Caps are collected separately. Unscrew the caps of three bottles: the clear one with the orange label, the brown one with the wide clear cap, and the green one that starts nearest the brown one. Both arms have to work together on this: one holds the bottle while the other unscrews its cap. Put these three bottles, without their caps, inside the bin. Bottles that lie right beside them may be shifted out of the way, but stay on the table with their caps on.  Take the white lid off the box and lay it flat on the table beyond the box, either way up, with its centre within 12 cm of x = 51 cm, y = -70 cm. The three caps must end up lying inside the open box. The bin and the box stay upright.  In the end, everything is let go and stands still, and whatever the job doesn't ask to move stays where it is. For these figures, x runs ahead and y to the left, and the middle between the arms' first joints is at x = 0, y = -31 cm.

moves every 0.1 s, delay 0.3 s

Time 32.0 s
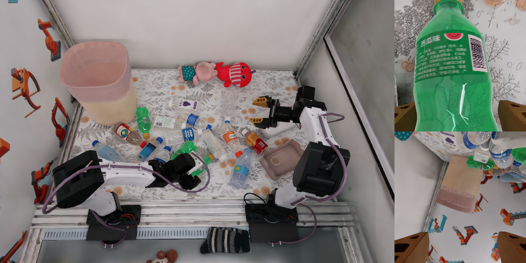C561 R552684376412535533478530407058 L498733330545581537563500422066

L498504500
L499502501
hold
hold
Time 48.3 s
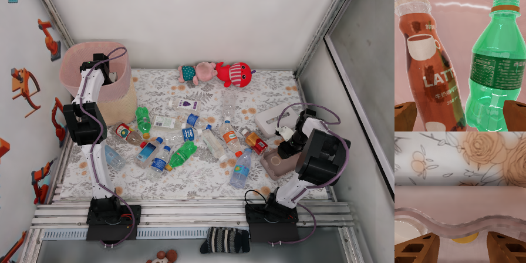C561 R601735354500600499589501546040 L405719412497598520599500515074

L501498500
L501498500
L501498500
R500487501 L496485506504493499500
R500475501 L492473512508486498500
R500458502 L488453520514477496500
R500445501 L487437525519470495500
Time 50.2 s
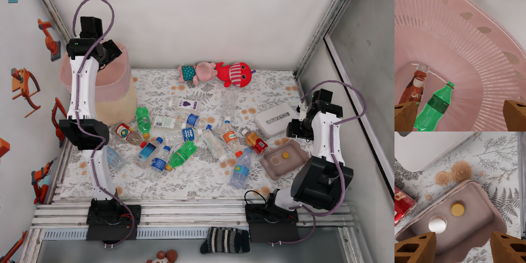C561 R601703360510597524598495478046 L412663423481573566577469556074

R505473530541552514505 L566470472504515518500
R505472530542551517505 L564482470501515516500
R504471528544549520505 L561498469498512512500
R504469527545547523500 L559509468495510508500
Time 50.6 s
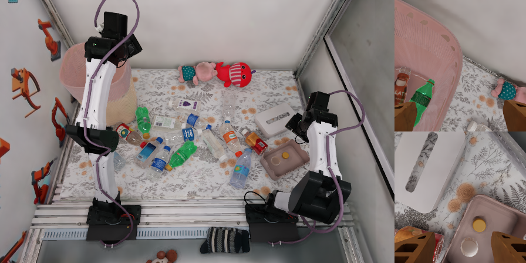C561 R601699365520588543570518431049 L438650417483564575589476540074

R503467525547544525500 L558519468493507504500
R502465524548542527500 L557524470493505501500
R501465521548539529505 L556535472491502499500
R501464519548536530505 L556543473490500497500
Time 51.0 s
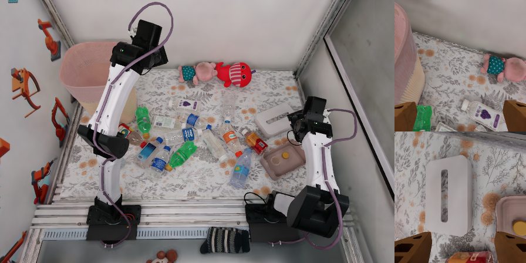C561 R600695369525578558534549420054 L458653410488566574595487527074

R502465517544531527500 L557547475490498496500
R502465515540526525500 L558553476490496496500
R502469513531518516500 L559557476490495496500
R503474510523512509500 L559557474491495496500
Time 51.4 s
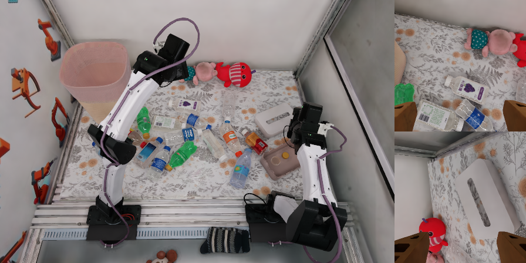C561 R599691371530563572489577437058 L477662401494572569597488521074

R502479508517508504500 L558555474493494495500
R502482507513505501500 L558553475494493493500
R501484506511504500500 L560552476496492491500
R501485506511503499500 L561552476497491490500
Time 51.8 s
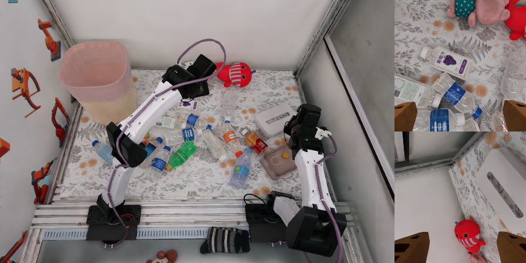C561 R599687374534553578465584458058 L498680391497580559597487522074

R501486505510502499500 L562553474498491489500
R502487505508501499500 L563553473498491488500
R501489505506501499500 L561552473499491487500
R501492504504500499500 L559550474499491486500
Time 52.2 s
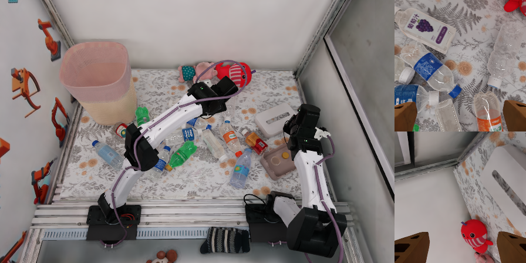C561 R599686374535550579464585462058 L514694384500583555595483526074

R500496502 L552543477500491487500
L545538480500492488500
L531525487500494491500
R500502499 L520511494501495492500
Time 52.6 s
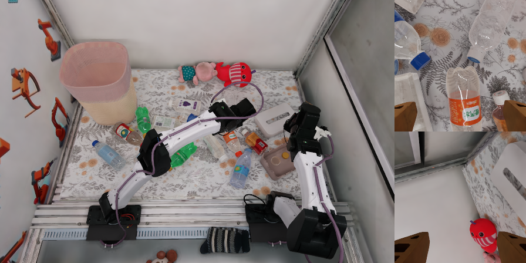C561 R599683375536544582464588468058 L531709376505584554591474532074

R500502499 L512502499501496494500
R500502499 L509501499501497496500
R499502499 L507502498501498497500
R499502500 L507502498
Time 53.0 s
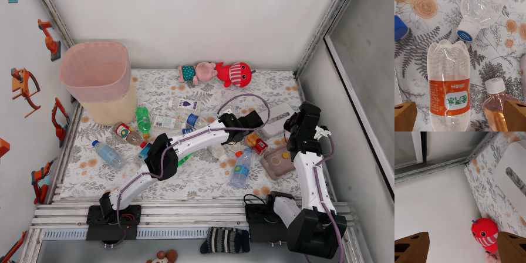C561 R599683375536544582464588469058 L538716372507584554588469536074

R499502500 L506502498
R499502500 L504502497
R499502500 L503503497
R499502500 L501503499
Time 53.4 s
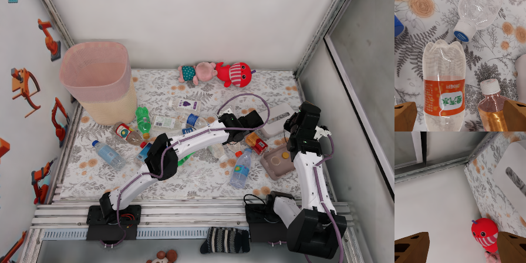C561 R599683375536544582464588469058 L539716373509583555586466538074

L500502501
R499502500 L499500502
L499498502
L499497502
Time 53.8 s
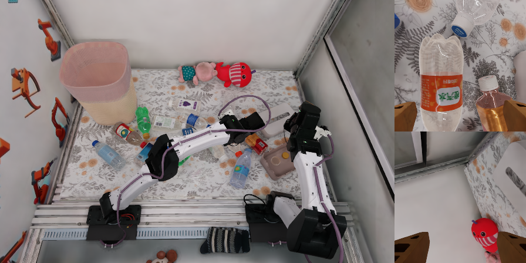C561 R599683375536544582464588469058 L541717372509583555586466538074

L499497502
L499497502
L499497501
L499498501
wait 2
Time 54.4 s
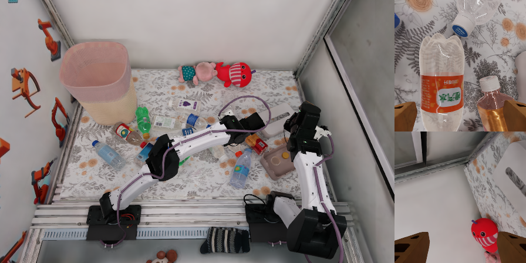C561 R599683375536544582464588469058 L541717372509583555586466538074

L499507504499500502500
L498515507498499504500
L497527509497499506500
L493540506496499509500
L489545503495500509493
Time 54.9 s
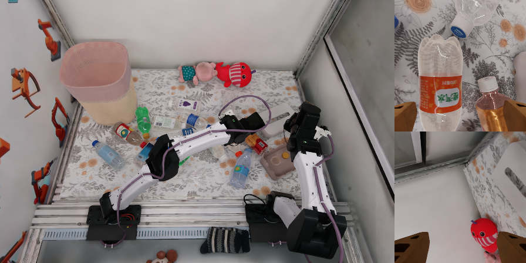C561 R599683375536544582464588469058 L542717372510583556586464538074

L489543503496500507493
L490535502497500505490
L494531502498500503493
L497521502
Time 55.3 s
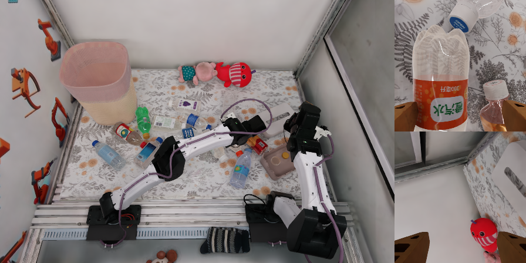C561 R599683375536544582464588468058 L542727374506584554587469539068

L497516501
L496514501
L495515500498501503500
L494515500498501503500
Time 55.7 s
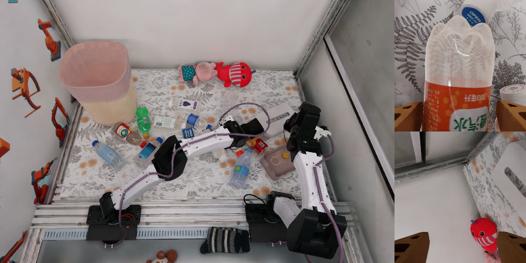C561 R599683375536544582464588468058 L542731374505584554587470539062

L494515500498501503500
L494512500498501503500
L497506500
L499503500
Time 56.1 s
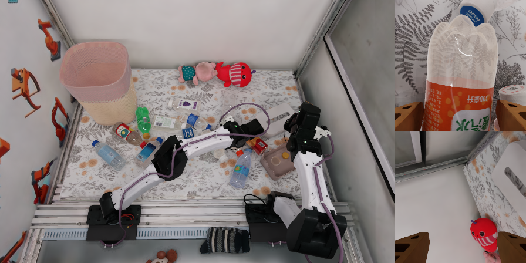C561 R599683375536544582464588468058 L542732374505584554587470539062

L500503499
L500503498
L500502498
L500502498
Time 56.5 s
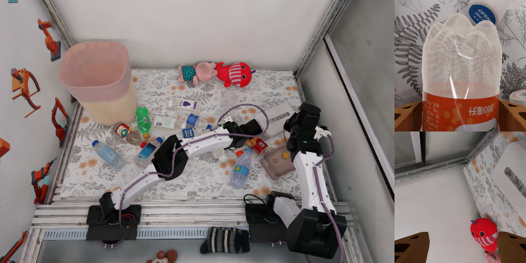C561 R599683375536544582464588468058 L541734374504585553588472539062

hold
hold
hold
hold
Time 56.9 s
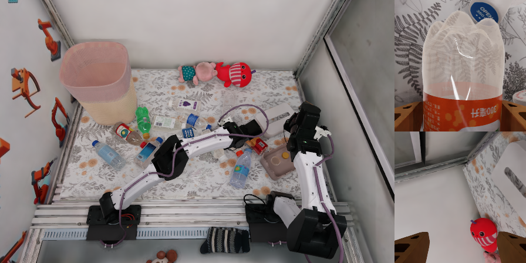C561 R599683375536544582464588468058 L540735374503585553588472539062

L501499499500500500495
L501499499500500500495
L501499500500500500494
L501499500500500500494
L501499500500500500494
L501499500500500500495
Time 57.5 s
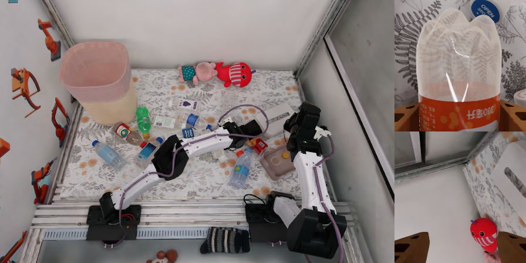C561 R599683375536544582464588468058 L540735374503585552588472539057

L500499500500500500495
L500488500500500499507
L500478499
R485500503500495500500 L498461498501500497500
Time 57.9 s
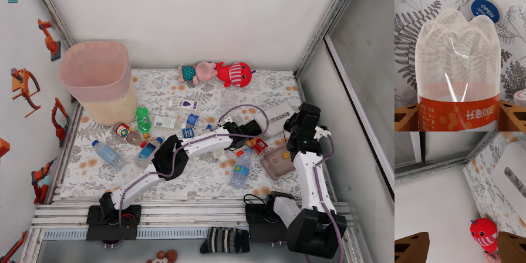C561 R599683375536544582464588468058 L540735374503585553588472539055

R470500506500490500500 L495449497502500496500
R449500508500483500500 L486440494501499496500
R439499508500480500500 L480422494501498493500
R430498504500477500500 L467414496498495488500
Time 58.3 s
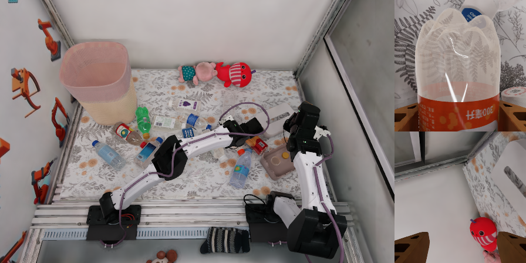C561 R597683376534544583465588467058 L541732374505585553588471539055

R427497500501476500500 L455418498494492486500
R425496494501476500500 L439435504487488484500
R426496490501476500500 L431450509483486482500
R428495483501476500500 L428463507479485481500
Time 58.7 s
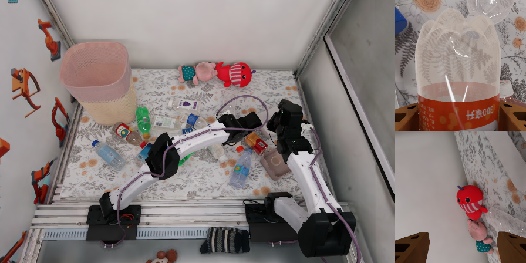C561 R573684378509545589476587458058 L534715372508586550586468541055

R430495479501476500500 L432467504478485479500
R432495473501476500500 L446468500480488480500
R433494469502476501500 L456469495482490481500
R438494465502477501500 L476475489488495486500
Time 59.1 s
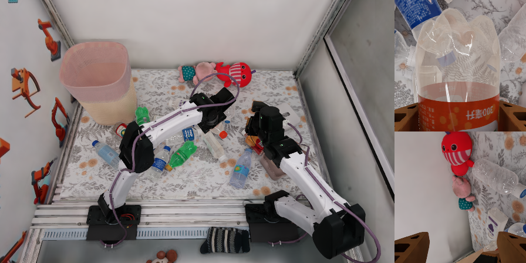C561 R547685374482546587489587452058 L510706379513592536572466561055

R442494464502478501500 L489480484493498490500
R453494467501481501500 L499483482496500493500
R461494470501484501500 L502483484498500495500
R477494483501491501500 L501481487500500495500
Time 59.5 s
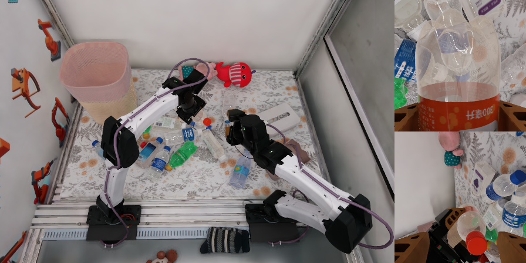C561 R524685362458546578504587451058 L498702383522594526561467572055

R489494492501496501500 L500481488500500496500
R497494499 L500482490501500496500
R499493501 L500485493501500497500
R500493501 L500493496
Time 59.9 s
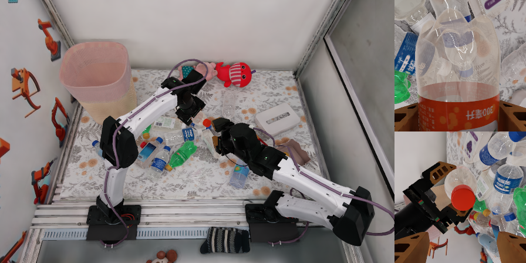C561 R515685354447546571511587452058 L498701381524594523561467572055

R500493501
R500494501 L499504500
R500494501 L500504500
R500493501 L500503501
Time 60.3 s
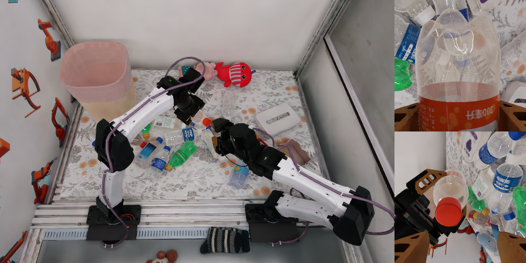C561 R515685354447546571511587452058 L498697379527593524560464572055

R500494501 L500502501
R500494501 L500502501
R500494501 L500502501
R500495501 L500502501
R500497501 L500502501
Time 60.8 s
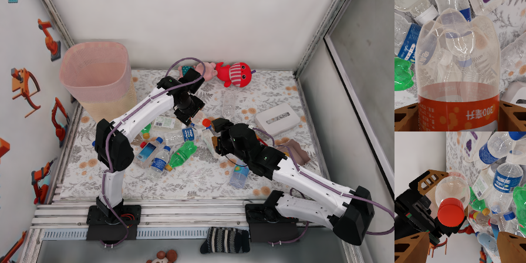C561 R515685354447546571511587452058 L498697378526594523560465572055

L500502501
L500502501
L500502501
R500499501 L500502501500500500490
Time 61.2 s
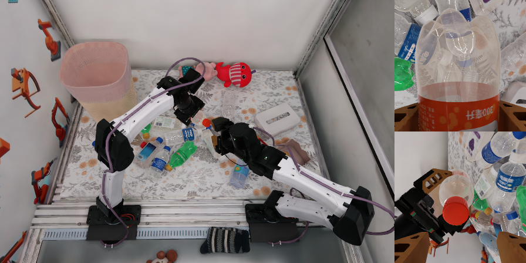C561 R515683354447545572510587452058 L498697378526594523560465572055

R500498502499499501500 L500502501
R500498504 L500502501
R500498505497498501500
R499501507496497501500
R497504509496497500500
R493509509496496500500
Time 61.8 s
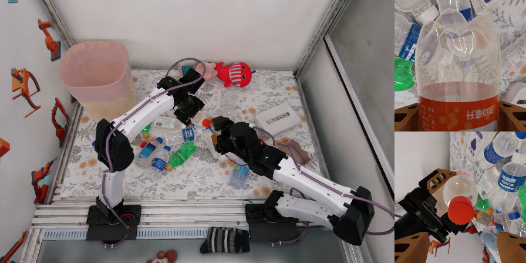C561 R514682355447544572509588453058 L498697378526594523560466572054

R491511510497496500500 L501500502
R489510512498496500500 L501500502
R487506514500497501500 L501500502
R487502514501497502500 L501500502
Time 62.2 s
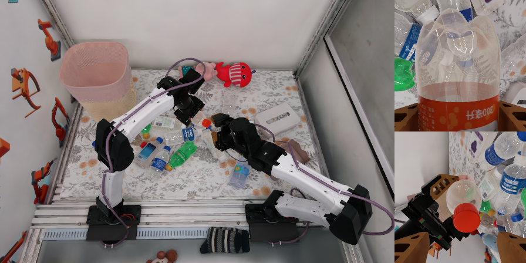C561 R514683358447547571509586450058 L498698378526594523560466572054

R488500514502497503500 L501500502
R491497510502498503500
R494495507503498503500
R495494505502498503500
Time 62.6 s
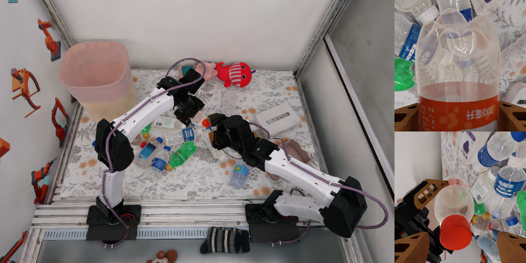C561 R511687361447550569511584447058 L498698378526594523560466572054

R496495504502498503500
R496496504502498502500
R496496504502498502500
R497498503
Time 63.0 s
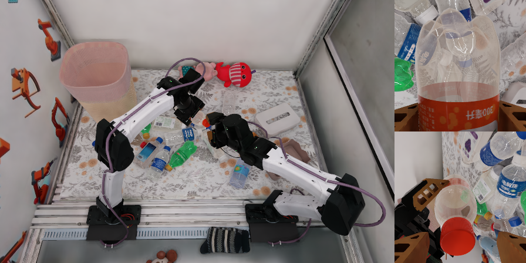C561 R510687362447549569510585448058 L498697378526594523560465572054

R498499502
hold
hold
hold
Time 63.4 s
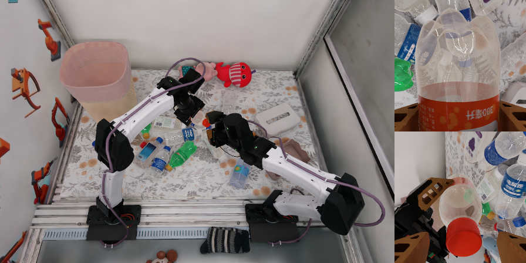C561 R510686363446547569509586449058 L498697378526594524560465572054

hold
hold
R501502500
hold
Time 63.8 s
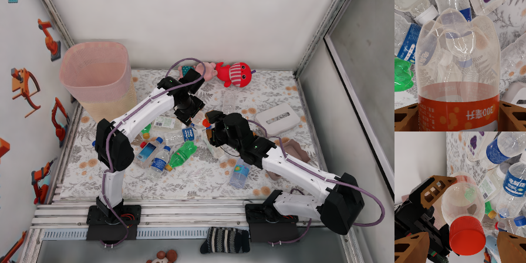C561 R510686363445546569509586450058 L498698378526594523560465572054

R501502500
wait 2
R501503500499500500482
R502504501499500500482
R502504501499500500465
R501504500499499500475
R499500499501499500486
R499500499501500500487
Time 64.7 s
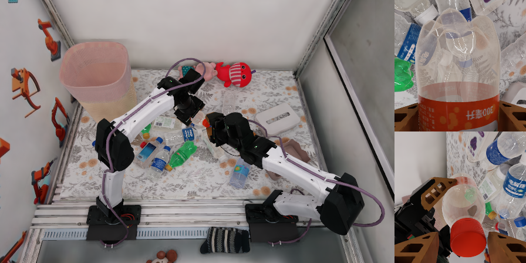C561 R510687363445548569510585449030 L498698379527593524560465572054

R500500499501500500487
R499500499501500501487
R499500499508493490490
R499500499516486480490
R499500499528477465490
R499500499536470454490
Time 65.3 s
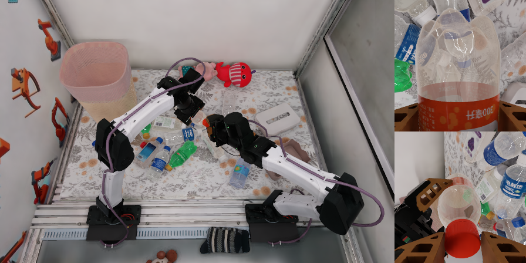C561 R510687363445548569511585449029 L498698379527593524560465572054

R500500499542466446490
R500500499545463442490
R500501498546462440490
R500500498547461440490
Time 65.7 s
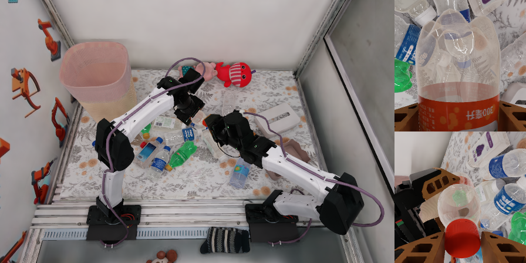C561 R510687363445547569551584483029 L498698379526593524560465572054

R501500497547461439490 L500499498
R502499496547461439490
R503498494547462439490 L501499498
R504498493547462439490 L503499498
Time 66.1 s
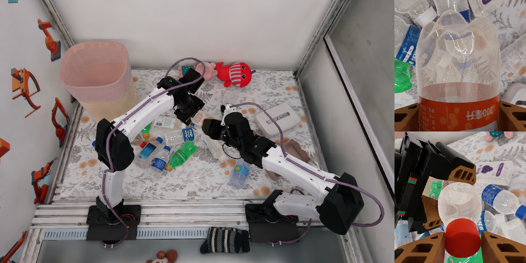C561 R510687363444547569583540540029 L498698379526593524560465572054

R506497490547462439490 L503498498
R509496489547463439490 L503499497
R511495486540468448490 L502500497
R513494485533474456490
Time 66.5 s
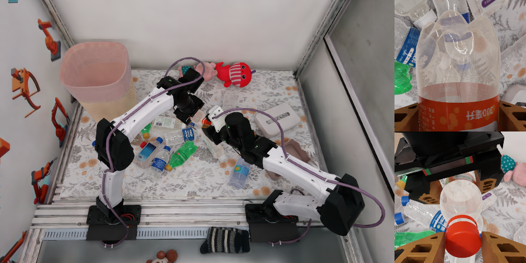C561 R511685363444546569563470572029 L498697380526593525559464572054

R510495488522483471490 L498500501
R508502491511491482490 L497500502
R505508493503496489490 L497500502
R504510494500499493490 L497500502
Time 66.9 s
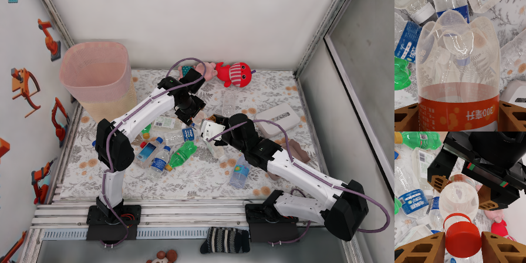C561 R513681360443543569520425563029 L499697378527593523560465572054

R504509494498500495490 L497500502
R504509494498500496490 L498500502
R504508495498501497490 L498500502
R504505496 L498500502
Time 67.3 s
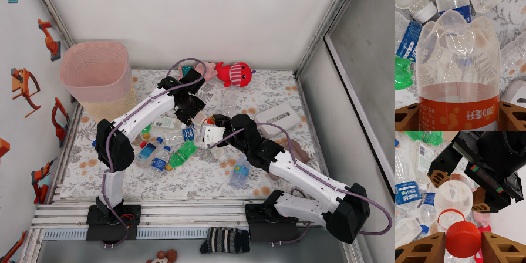C561 R513681360443544569512421560029 L499698378527594523560465572054

R503503498 L499500501
R502502499
hold
hold
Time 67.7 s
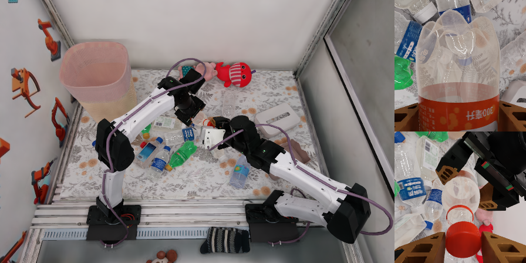C561 R514683359444546569510421561029 L499698378527594523560465572054

hold
hold
hold
hold
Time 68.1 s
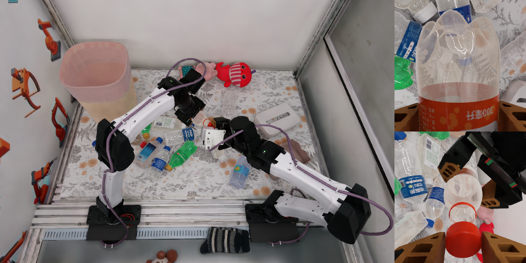C561 R514684358445547569509421561029 L499698378527594523560465572054

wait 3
R511499501497503499507 L490489506502499500507
R522499501495506498500 L480477511504499499500
R540504507489513495500 L467460518507499498500
R555506514485518493500 L457442524511499497500
R567511520480524491500 L451426525515500496500
R573516521477526491500 L449419522518501495500
R576524514472527491500 L447420519519501496500
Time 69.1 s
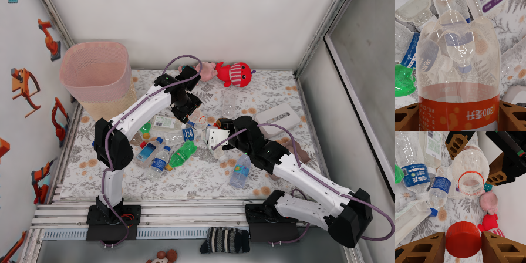C561 R524686360455555570513426566029 L491694383525593525559464573055

R577531506469527493500 L447425518519501498500
R576531493467527496500 L447429517520501499500
R574529484467528499500 L448430517521501500500
R571528473467529503500 L446432516522500501500
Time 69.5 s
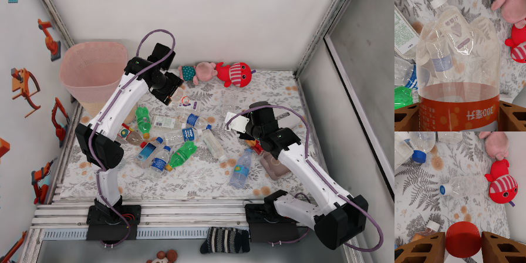C561 R546689368481570569527436572029 L476675392527587541555451568055

R569528465467530506500 L445430517524500502500
R563529456466530509500 L443437518524499503500
R557528450466531512500 L441442519523498504500
R545530448469529514500 L438455522520497505500
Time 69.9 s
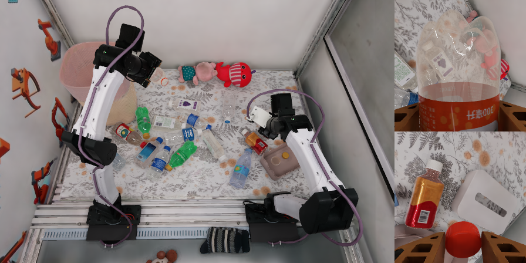C561 R573697366504587549551456574029 L458656400523578559553439559055

R537531448472528515500 L437461527519496504500
R522537456477521514500 L437481532514496504500
R512544463481516513500 L437497539510496504500
R500552473486509512500 L442517541504497505500
